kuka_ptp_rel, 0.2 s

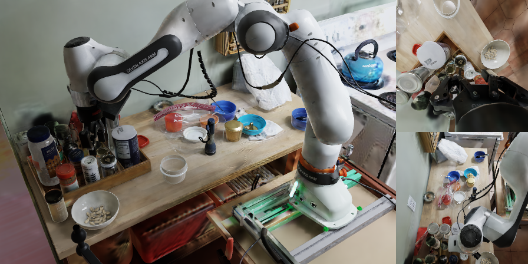R joints 47 30 10 -91 -5 121 9, 393 568 176, -1 2 -100, -74 67 2, 64. Camera -549 781 915, 68 -42 -60, -53 -85 0

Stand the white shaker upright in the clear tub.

PTP_REL {A1 0.45, A2 1.90, A3 -0.01, A4 2.92, A5 -0.40, A6 -1.21, A7 -0.22}
GRIP(71.6)
